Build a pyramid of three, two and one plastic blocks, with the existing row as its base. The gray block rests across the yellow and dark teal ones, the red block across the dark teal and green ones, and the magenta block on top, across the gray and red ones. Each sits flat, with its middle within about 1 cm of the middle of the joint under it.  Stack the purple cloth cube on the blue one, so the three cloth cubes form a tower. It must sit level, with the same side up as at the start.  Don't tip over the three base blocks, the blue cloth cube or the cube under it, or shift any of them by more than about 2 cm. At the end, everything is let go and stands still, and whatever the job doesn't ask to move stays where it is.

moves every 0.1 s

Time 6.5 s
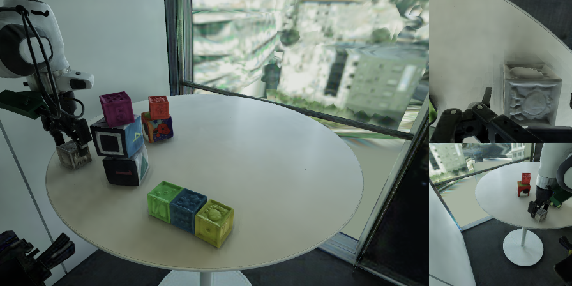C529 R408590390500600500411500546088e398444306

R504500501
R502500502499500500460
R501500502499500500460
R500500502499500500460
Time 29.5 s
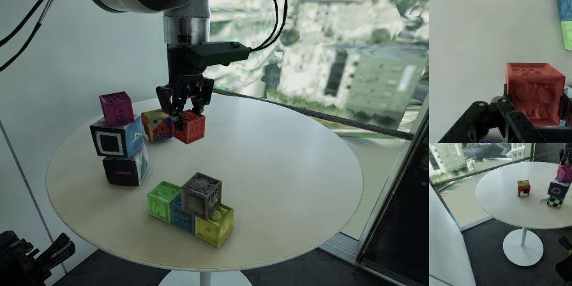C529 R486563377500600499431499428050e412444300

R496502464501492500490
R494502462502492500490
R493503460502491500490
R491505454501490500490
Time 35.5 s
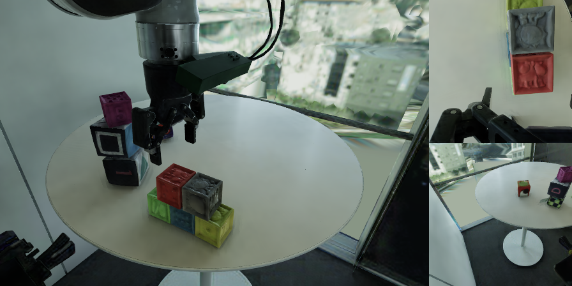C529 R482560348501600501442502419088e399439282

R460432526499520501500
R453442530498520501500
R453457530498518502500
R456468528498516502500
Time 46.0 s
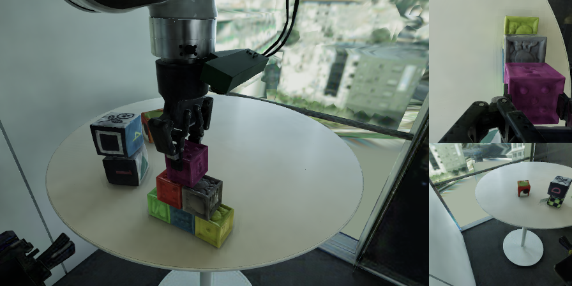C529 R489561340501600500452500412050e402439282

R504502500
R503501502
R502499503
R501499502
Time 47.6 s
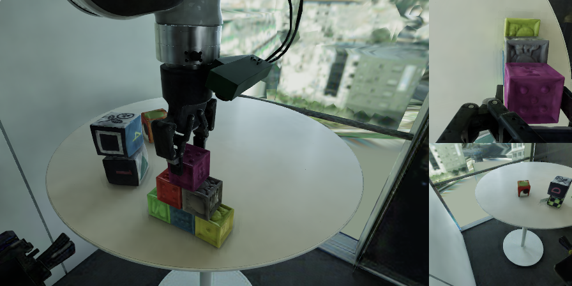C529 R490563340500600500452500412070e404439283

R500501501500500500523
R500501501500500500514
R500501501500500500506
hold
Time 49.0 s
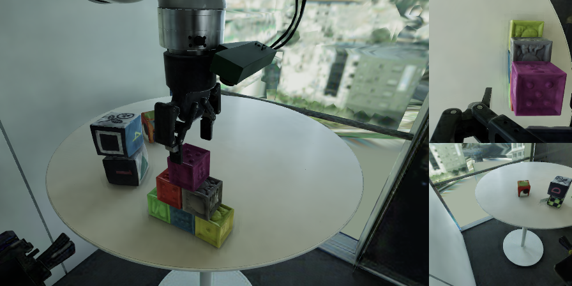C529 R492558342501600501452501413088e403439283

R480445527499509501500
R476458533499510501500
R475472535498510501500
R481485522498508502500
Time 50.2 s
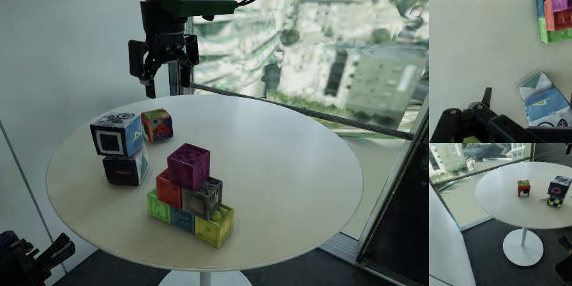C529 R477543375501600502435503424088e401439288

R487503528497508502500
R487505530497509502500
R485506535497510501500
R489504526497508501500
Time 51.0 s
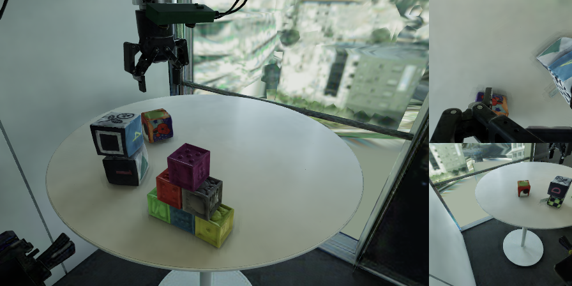C529 R469547393500600502427501432088e405442298

R490508530498508500500
R490509532498509500500
R489510538498510500500
R492508529498508499500
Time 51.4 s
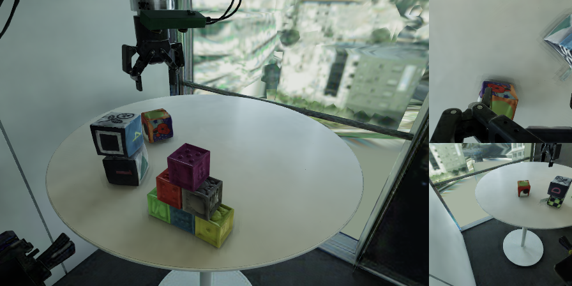C529 R464550405499600501422500437088e408445305

R492510531498508499500
R493512532498508499500
R491514537498509499500
R495511528498507499500
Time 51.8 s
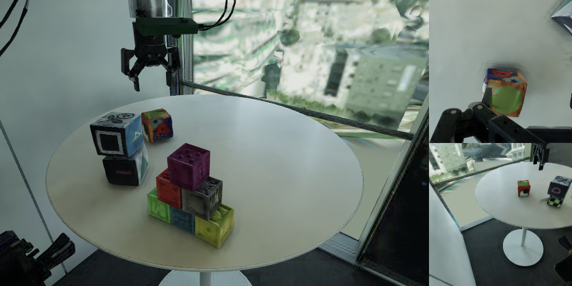C529 R460554413498600501419500441088e410447311

R495515529498507498500
R496517527498508498500
R497517527499508498500
R497516525499507497500
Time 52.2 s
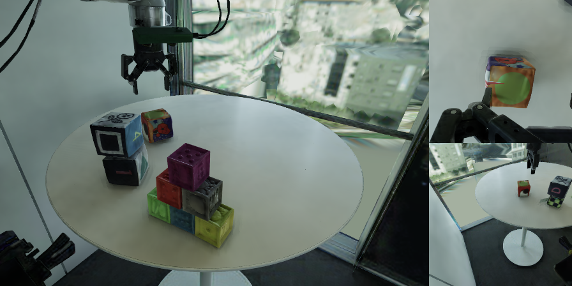C529 R456560423497600501416498446088e412452319

R501511518499506497500
R503510513499505497500
R505510508499504497500
R505510506499503497500
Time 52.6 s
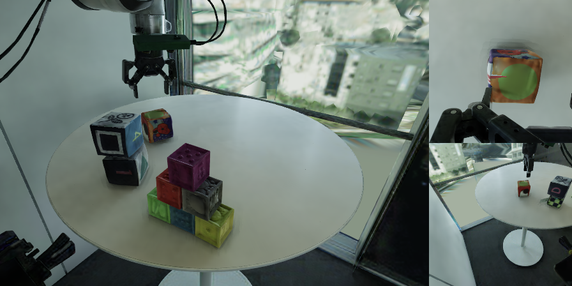C529 R455564427497600501414498449088e413455323

R504509505498503497500
R504508504498502497500
R504507505499502497500
R504507504499502497500
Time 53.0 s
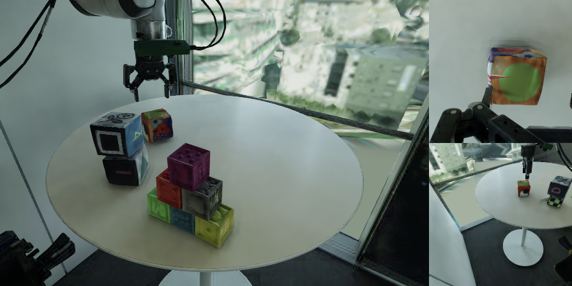C529 R454567428497600501414498449088e413456325

R504507504499502496500
R504504502499502496500
R504501501499502497500
R505499500499502497500
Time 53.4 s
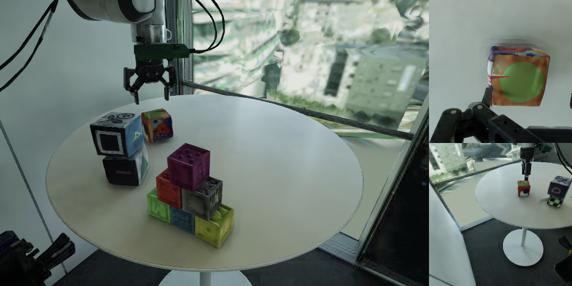C529 R454569429497600501414498449088e414457326

R505497500499502497500
R505497500499502497500
R505498499499502497500
R504498499499502497500
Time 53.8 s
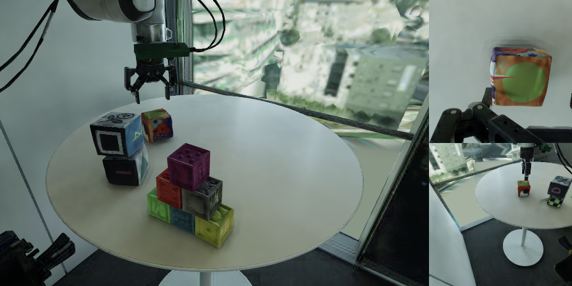C529 R455569429499600501413499450088e414457326

R502499499
hold
hold
hold
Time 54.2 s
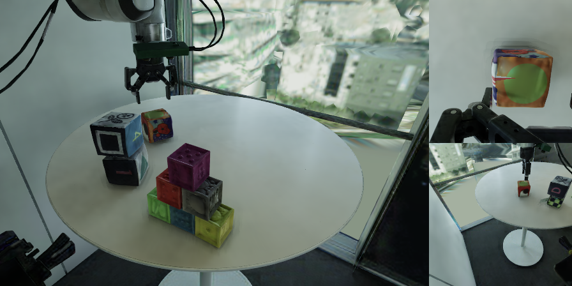C529 R455568429500600500413500451088e414457326

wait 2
R501513503
R502524506500501500500
R502529507
R502524506
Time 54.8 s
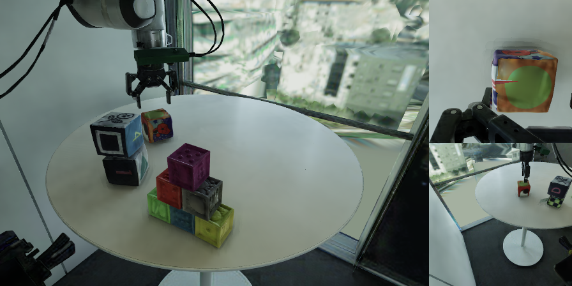C529 R455574430500600500412500452088e414459327

R502515505
R502505504
R502500504
R501507502
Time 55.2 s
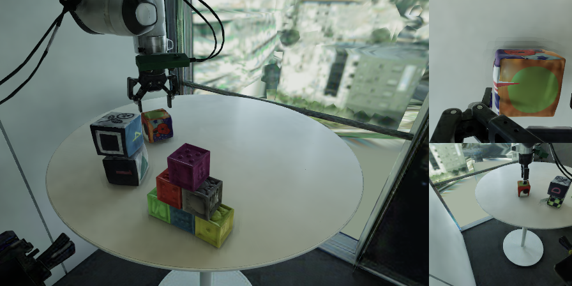C529 R456576431500600500412500452088e415461329

R501514501
R501519500
R501520499
R500516499
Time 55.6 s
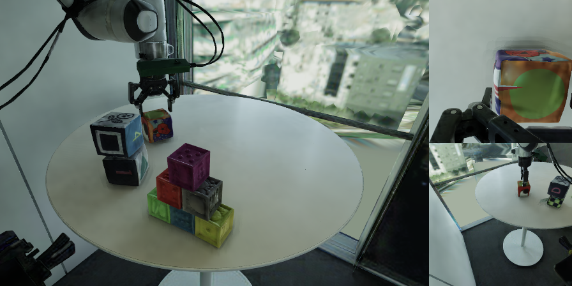C529 R456580431500600500412500452088e416462331

R500513499
R500511498
R501511498
R501511498
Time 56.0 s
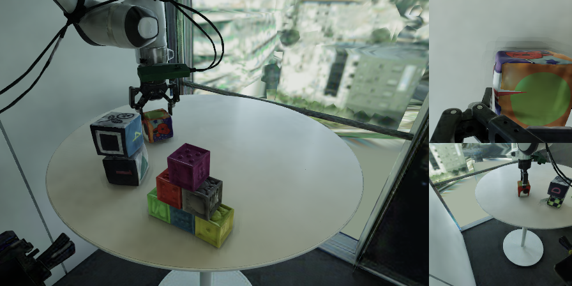C529 R456583431500600500412500452088e416463332

R501511498
R501508498
R501505497
R501503497
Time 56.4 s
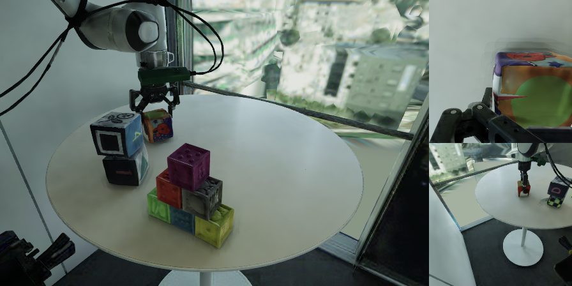C529 R456585432500600500412500452088e417464332

R501502497
R501502497499500500460
R501502497499500500460
R500501497499500500460
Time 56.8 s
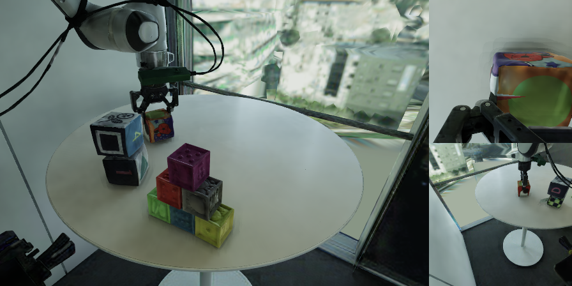C529 R456585432500600500412500452074e417464332

R500501498500500500460
R500502497499500500460
R500502497499500500460
R500502497499500500460
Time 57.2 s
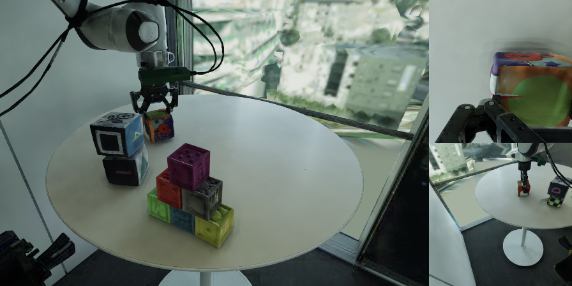C529 R456585432500600500412501452071e417464332

R499502498
R499502498
R499501498
R499501498
R499501498
R499501498
R499501498
R499501498
R499501498
R499500498
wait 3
R499486499
R499471499500501500490
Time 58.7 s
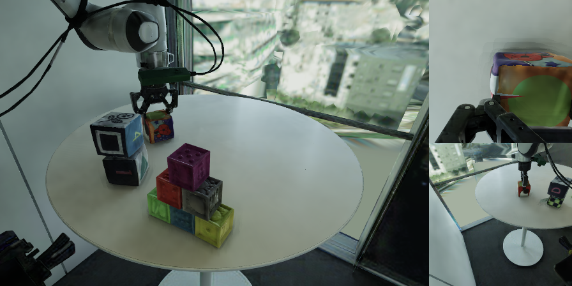C529 R456585431500600499412500452071e416464332

R499449498501507500490
R500429499502512500490
R499416496502516500490
R497411492502518500490
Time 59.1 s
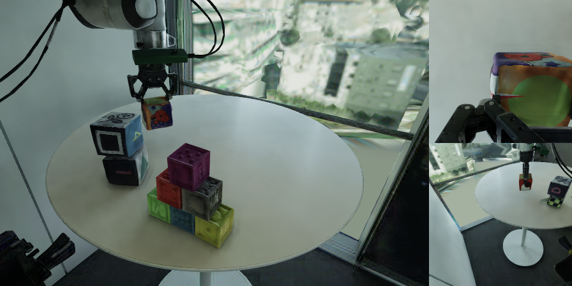C529 R456570428501600497407500463071e414458327

R494414483503519500490
R491419477503519501490
R488430464503520501490
R486439453503520502490
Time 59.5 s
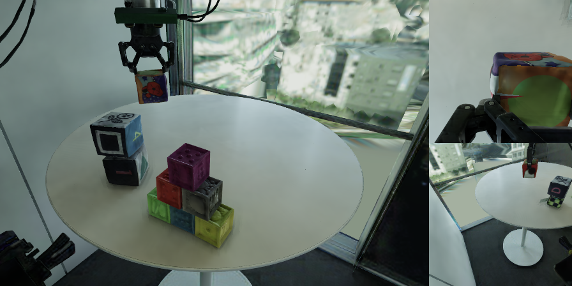C529 R456548421502600497402501482071e409450316

R484455448503518502490
R483467447504516502490
R482476448504514501490
R482483449504513501490
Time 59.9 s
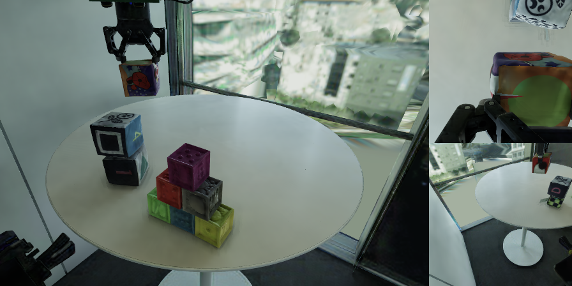C529 R453540406501600496400501499071e403443303

R483487451504513501490
R485489452505513501490
R487493454506513500490
R489495458506512500490
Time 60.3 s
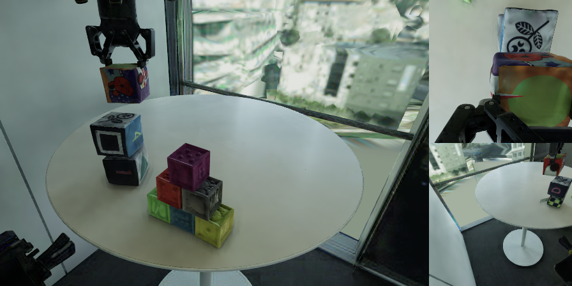C529 R449540390499600494401500512071e398439290

R490497465507511499490
R493497472507509499490
R495496483507506499490
R498499490506504499490
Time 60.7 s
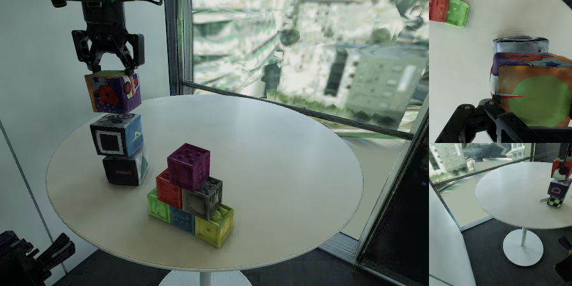C529 R446541380499600495402500520071e394438282

R500501496506503499490
R501503499506502498490
R502503501506502498490
R502501501506501498490
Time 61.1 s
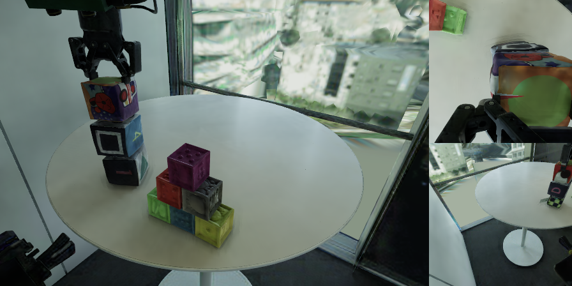C529 R446544378499600495403500522071e394438280

R503500501506501498490
R503499501506501498490
R503498502506501498490
R503497503506501499490
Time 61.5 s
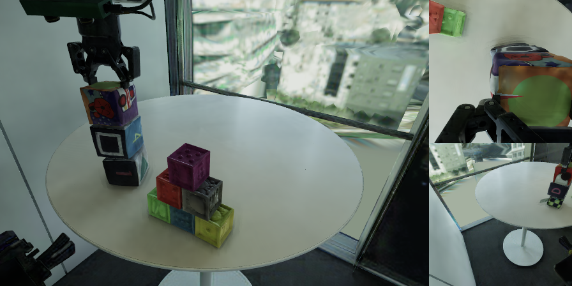C529 R445546376499600495403500523071e393438279

R504495504505501499490
R504494504505501499490
R504494505505501499490
R503494505505501499490
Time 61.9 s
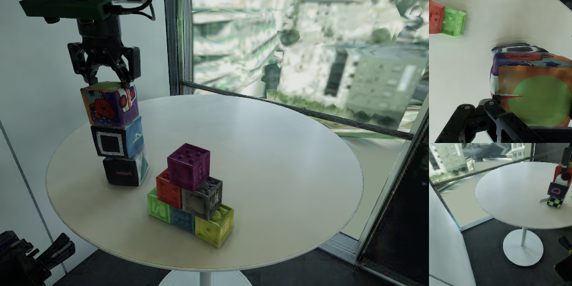C529 R446546376499600496403500523071e393438279

R502495505504500499490
R500495504503500499490
R499497503
R499498503
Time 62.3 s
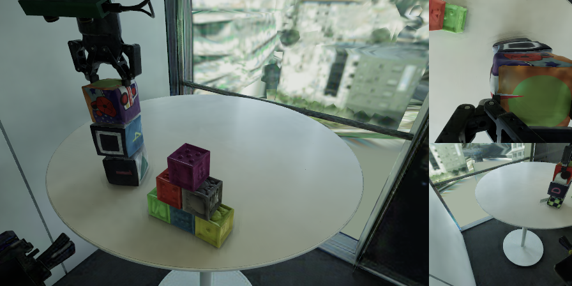C529 R446545377500600500403501524071e392438277

hold
hold
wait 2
R500503500
R500506500
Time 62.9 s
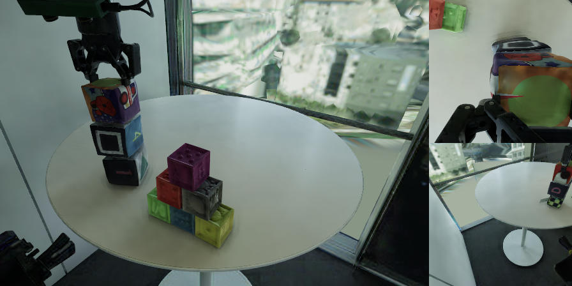C529 R446545377501600500403501524071e392438277

R500506500
R501505501
R501503501500499501518
R501502501500499501518
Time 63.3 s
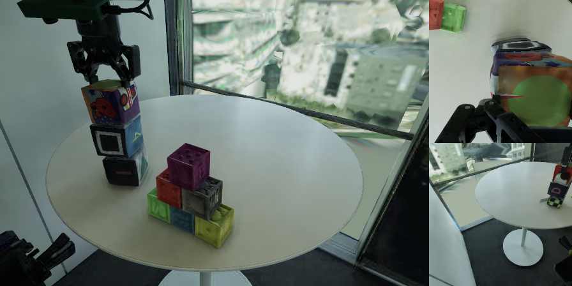C529 R446546377500600500403500524073e392438277

R501502501500500501518
R501502501500500500513
R501502501
R501502501
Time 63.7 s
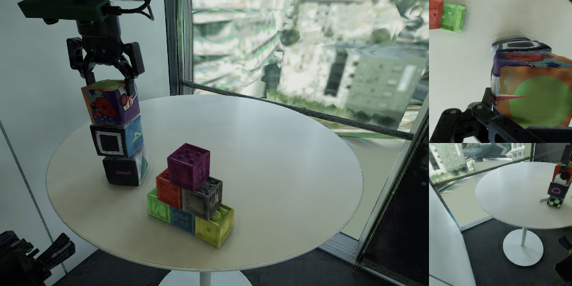C529 R446546377500600500403500524088e392438277

R501502501
hold
hold
hold
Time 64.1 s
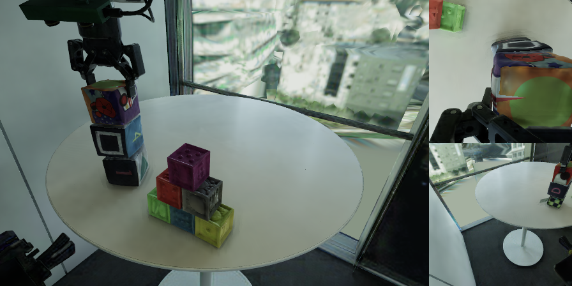C529 R446546377500600500403500524088e392438278

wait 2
R500489500
R500479500
R500462500
R499448497
R497444495
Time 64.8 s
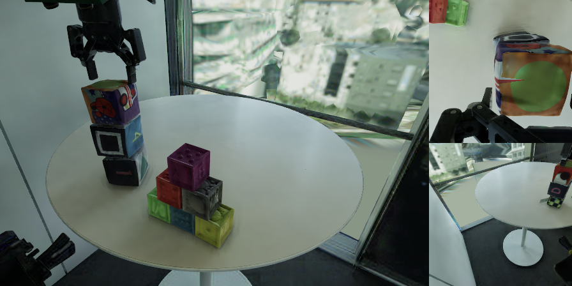C529 R447538379501600502403500524088e391438276

R497445493
R496462493
R496478493
R496491493497500501500
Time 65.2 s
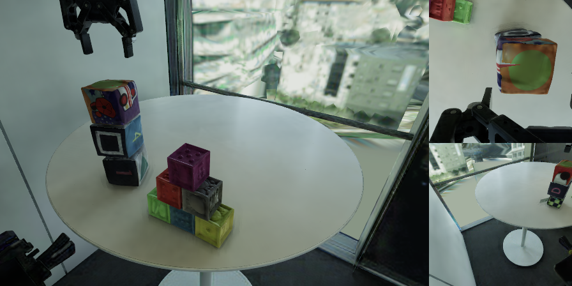C529 R447527379501600503403501524088e390438273

R496496493497500502500
R496497493497500501500
R498496495
R499497497
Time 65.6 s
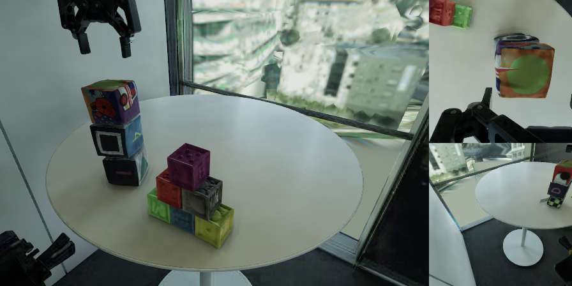C529 R446527378500600501403500524088e390438273

R499497498
hold
hold
hold
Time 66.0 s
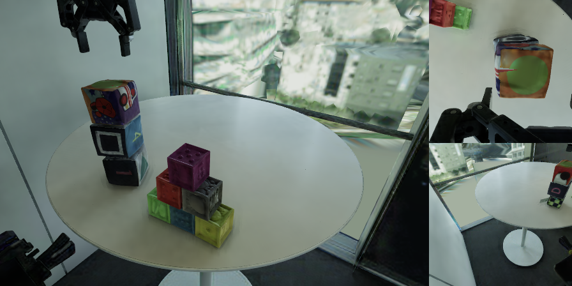C529 R446526378500600500403500524088e389438272

hold
hold
hold
hold
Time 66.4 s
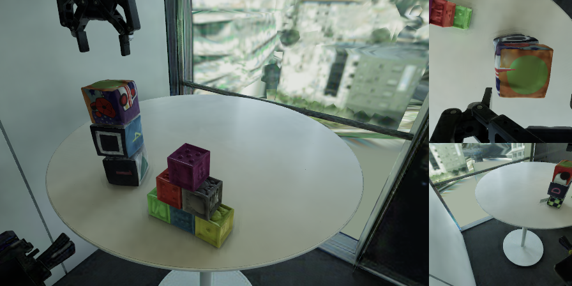C529 R446526378500600500403500524088e389438272

hold
hold
hold
hold
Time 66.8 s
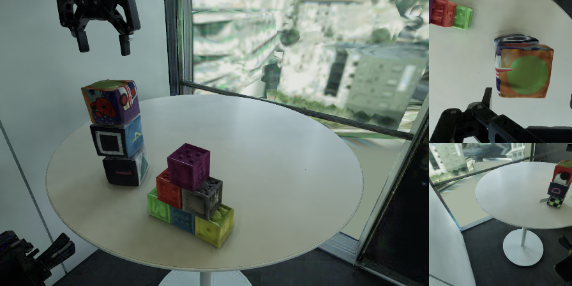C529 R446526377500600500403500524088e389438272

hold
hold
hold
hold
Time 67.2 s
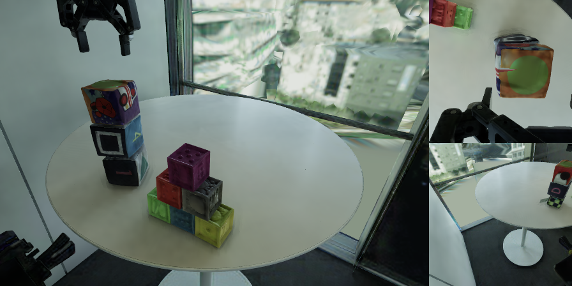C529 R446526377500600500403500524088e389438272

done
